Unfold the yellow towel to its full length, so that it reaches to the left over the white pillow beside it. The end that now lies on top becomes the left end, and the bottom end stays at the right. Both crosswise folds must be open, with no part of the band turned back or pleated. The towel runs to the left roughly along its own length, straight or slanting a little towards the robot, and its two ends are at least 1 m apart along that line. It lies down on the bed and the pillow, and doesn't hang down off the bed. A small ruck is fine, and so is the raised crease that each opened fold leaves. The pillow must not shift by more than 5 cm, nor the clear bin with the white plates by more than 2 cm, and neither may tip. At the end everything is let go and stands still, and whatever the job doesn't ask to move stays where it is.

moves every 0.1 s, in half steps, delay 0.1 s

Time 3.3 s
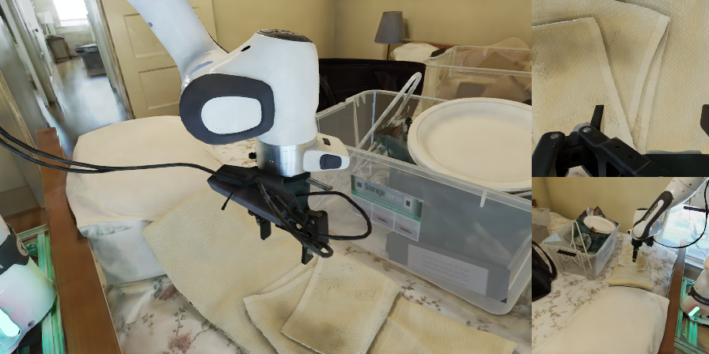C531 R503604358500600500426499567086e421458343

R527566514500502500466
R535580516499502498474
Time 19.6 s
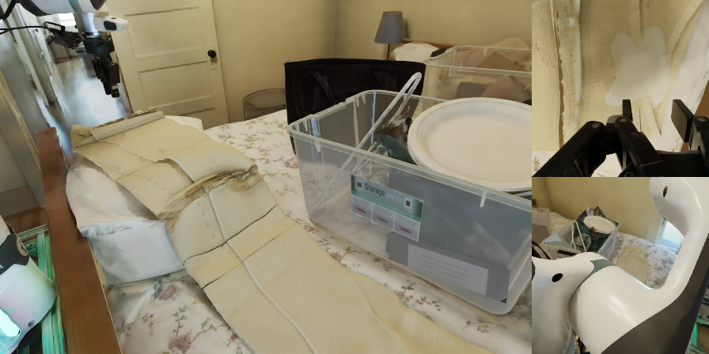C531 R379572498500600499430500571042e402467387

R495504503
R498502504
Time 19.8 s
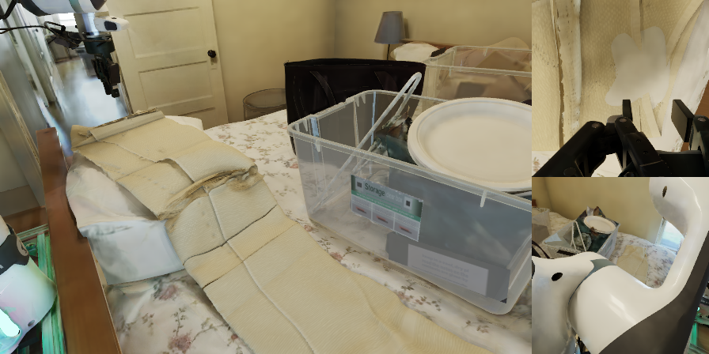C531 R379572498500600499430500571042e402467387

R498502504
R500502504
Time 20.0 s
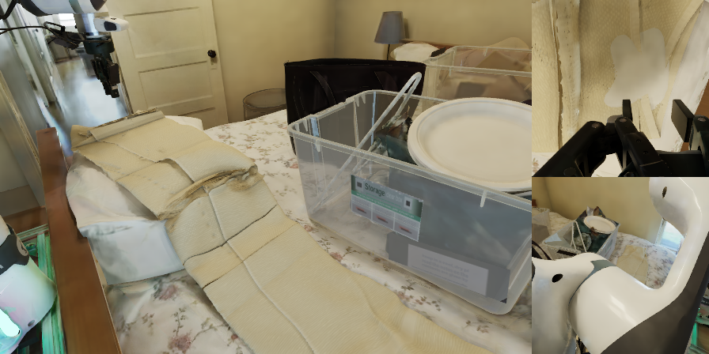C531 R379572498499600499429500571042e402467387

hold
hold
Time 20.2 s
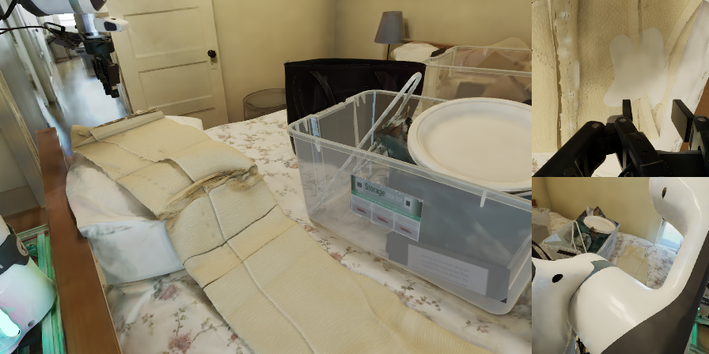C531 R378572498499600499429500571042e402467387

hold
hold
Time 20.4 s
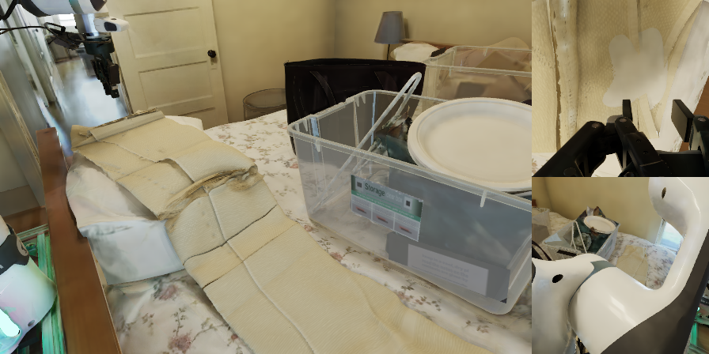C531 R378573499499600500429500571042e402467388

hold
hold
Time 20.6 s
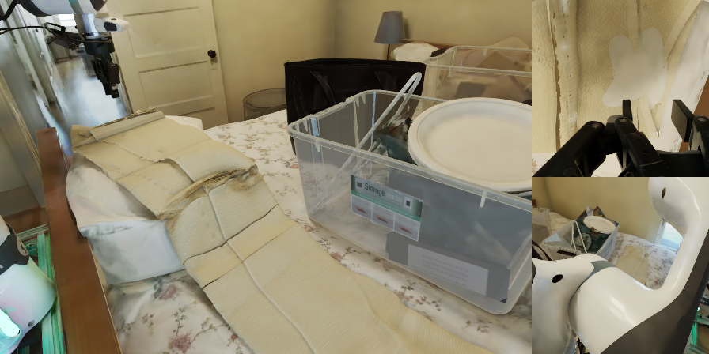C531 R378573499499600500429500571042e402467388

hold
hold
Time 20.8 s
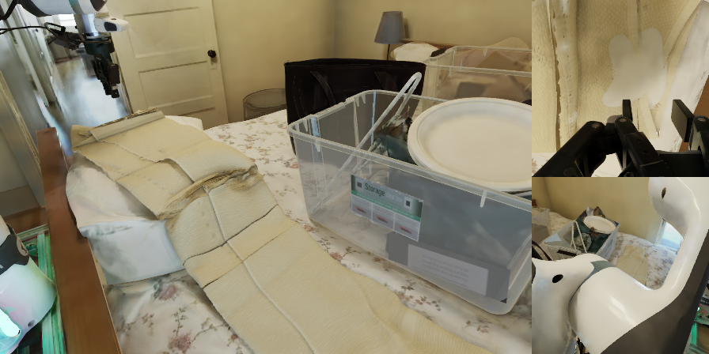C531 R378573499499600500429500571042e402467388

hold
hold
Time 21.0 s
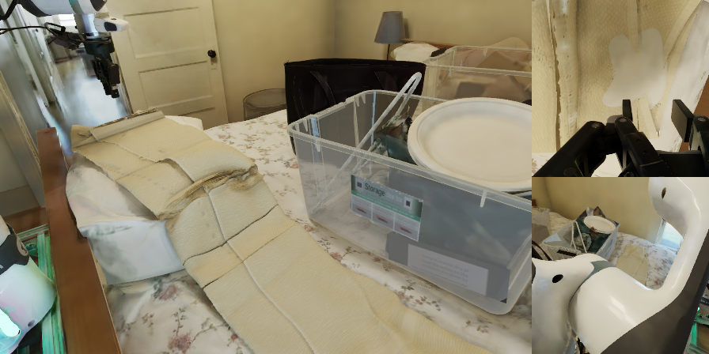C531 R378573499499600500429500571042e402467388

hold
hold
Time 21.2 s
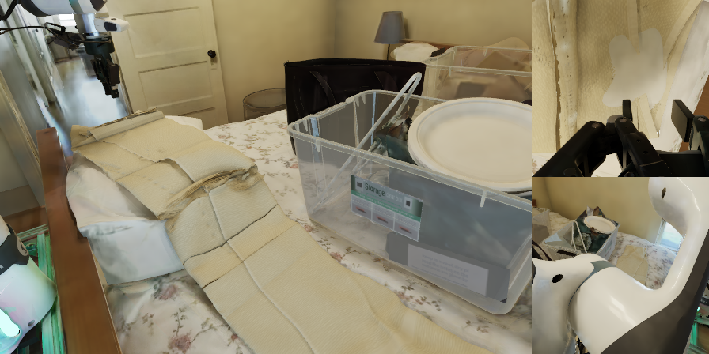C531 R378573499499600500429500571042e402467388

hold
hold
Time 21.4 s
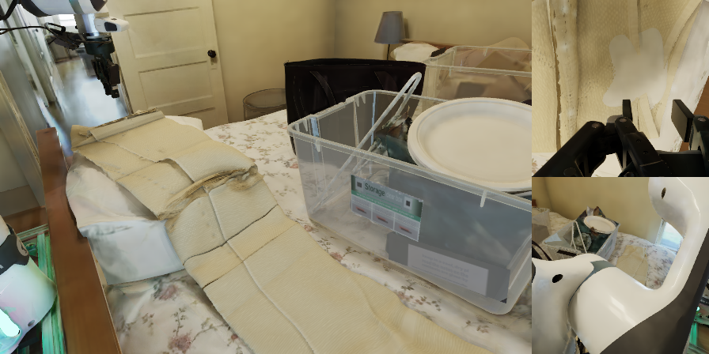C531 R379573499499600500429500571042e402467388

done
